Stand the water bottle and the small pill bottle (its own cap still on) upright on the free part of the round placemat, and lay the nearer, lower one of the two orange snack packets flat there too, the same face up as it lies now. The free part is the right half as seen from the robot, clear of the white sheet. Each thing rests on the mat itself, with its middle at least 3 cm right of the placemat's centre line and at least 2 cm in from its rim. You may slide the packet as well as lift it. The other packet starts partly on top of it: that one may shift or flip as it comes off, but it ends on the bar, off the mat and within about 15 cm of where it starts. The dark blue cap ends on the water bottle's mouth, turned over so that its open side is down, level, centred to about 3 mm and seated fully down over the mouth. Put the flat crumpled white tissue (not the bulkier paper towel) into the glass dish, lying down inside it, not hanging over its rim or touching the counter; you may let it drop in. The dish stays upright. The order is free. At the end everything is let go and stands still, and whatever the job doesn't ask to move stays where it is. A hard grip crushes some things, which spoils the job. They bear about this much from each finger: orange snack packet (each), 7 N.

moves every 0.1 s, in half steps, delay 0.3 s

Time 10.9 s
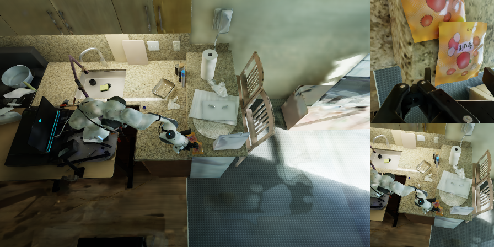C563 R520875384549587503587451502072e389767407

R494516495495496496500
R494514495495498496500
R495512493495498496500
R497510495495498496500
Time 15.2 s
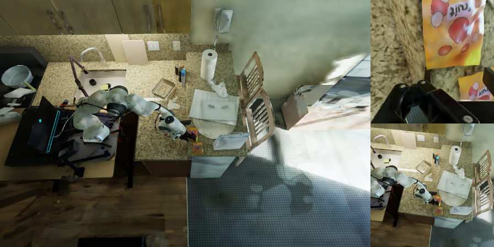C563 R517881406549587490585450484072e392766430

R517486514
R518486513
R518488513
R518486513
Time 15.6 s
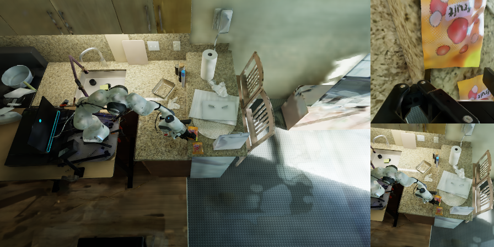C563 R517881406549587490585450483072e392766431

R518488513
R516488511
R513492506
R508498499
R505502494
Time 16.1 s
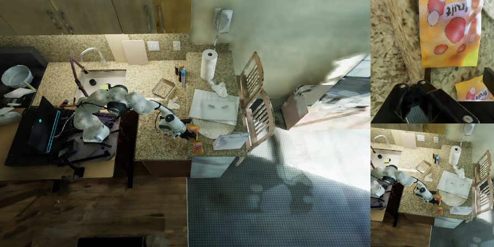C563 R518880408550586490584449482072e392766432

R501506493
R501506496
R500504497
hold
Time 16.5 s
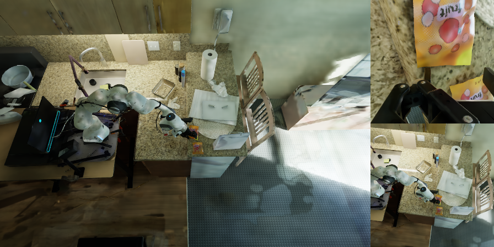C563 R519879408549586489584450481072e392766433

hold
hold
hold
R507498514
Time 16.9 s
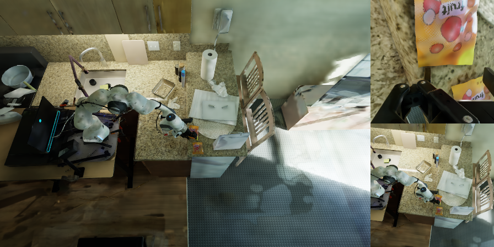C563 R519879408549586489584450481072e392767433

R513498527
R520498541
R521502547
R517504536
R514506530
R513506525
R512506523
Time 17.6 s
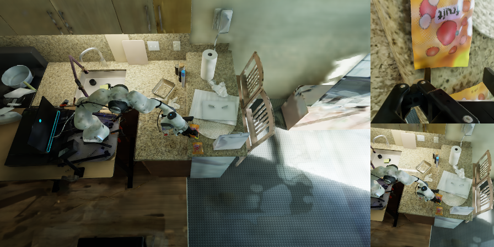C563 R522878414550586490584449481072e393767435

R508506518
R508506518
R508506518
R510506519
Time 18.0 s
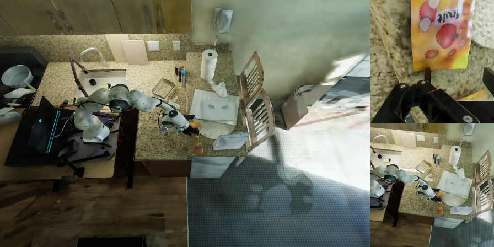C563 R524878416550586490584449481072e393769437

R509506521
R507506516
R504506511
R502508507
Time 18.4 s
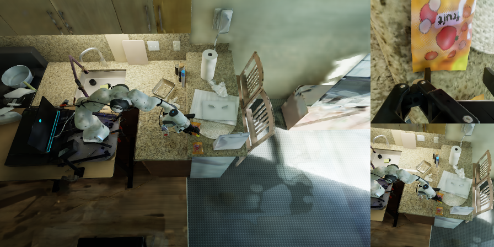C563 R525878418550586490584449481072e393770438

R499508504
R499506504
R499506504
R499506504
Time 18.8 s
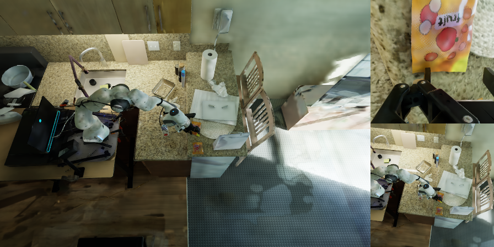C563 R525878419550586490584449481072e393770438

R499506504
R499504502
R499504502
R499504502
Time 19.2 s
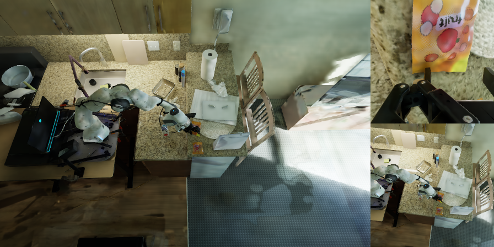C563 R525879420550586489584449481072e394771439

R492478512498502499482
R485452521498502496482
R465452544498502493485
R445458558498502493494
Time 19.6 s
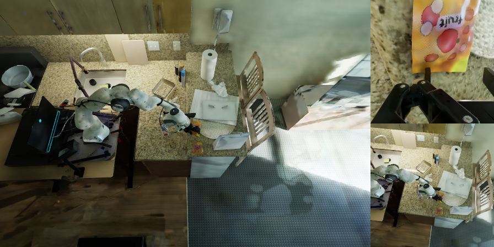C563 R526878420550586489584449481069e393770440

R437464552499502492500
R433476548499502492500
R436482538501504493500
R441484529501504493500
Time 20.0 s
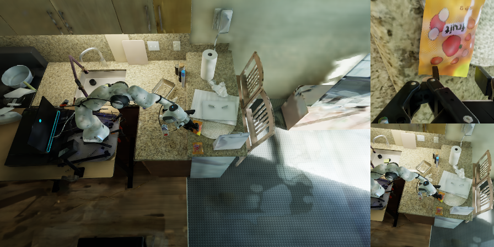C563 R523876429551585487583447481053e391769445

R452480517500502494500
R469484502
R482486490
R492488482
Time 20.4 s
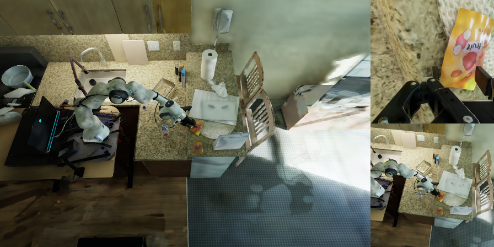C563 R518878436553584486582445481053e389766451

R497492482
R497492482
R504494483
R510494482502502494500
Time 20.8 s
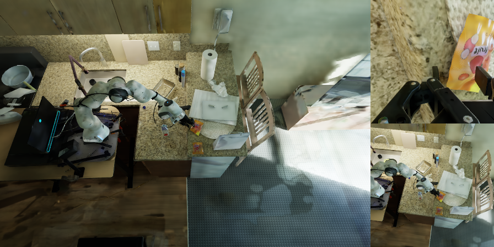C563 R517879437553584486582446481053e388766453

R516494482502502494500
R516494485502502494500
R513494485
R509494487
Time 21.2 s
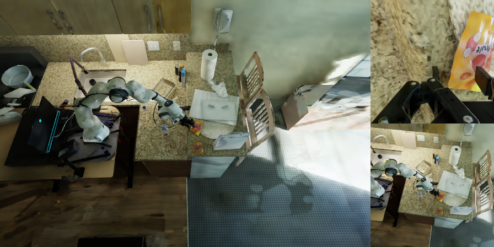C563 R517879436553584486582446481053e388767453

R508494488
R506494487
R506494487
R506494490
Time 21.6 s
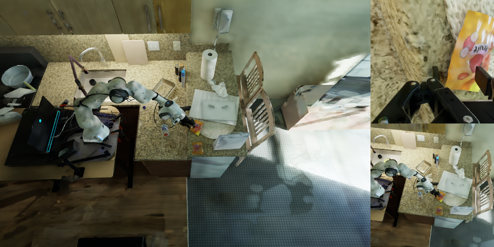C563 R518879435553584486581445481053e389767452

R505494494
R503494500
R502494504
R500496506
R499496504
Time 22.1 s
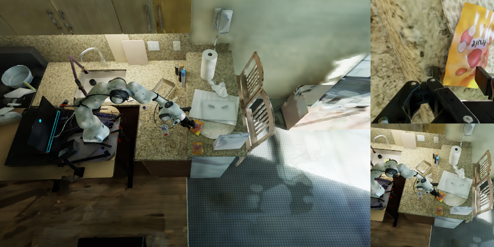C563 R518879433554583486580444479053e389768451

R499496502
R497496500
hold
hold
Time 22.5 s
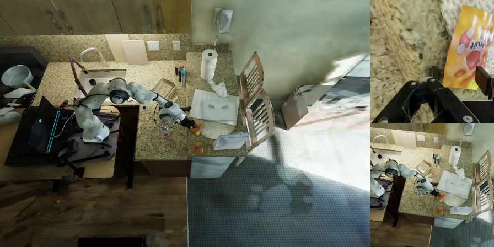C563 R519879434555583486580444480053e389768451

hold
hold
hold
hold
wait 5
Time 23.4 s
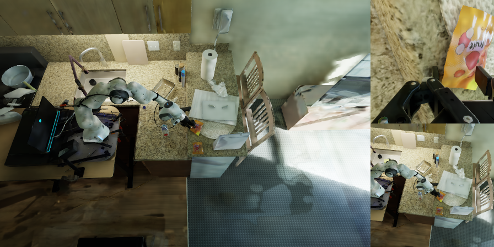C563 R519879434555583486580444480053e389767451

R496502499
R496502499
R501500508500514500500
R506498518500530500500
R513498525499540502500
R524500534497546500500
R543504524497532497500
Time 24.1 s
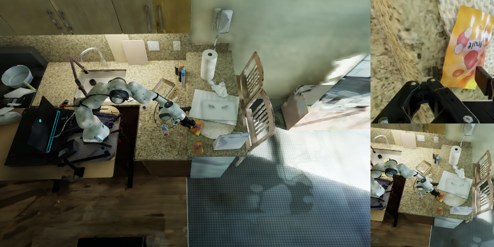C563 R518878434554583484579444476053e388768454

R559508505495518496500
R567512486495506496500
R570512476497502497500
R573510476498498496500
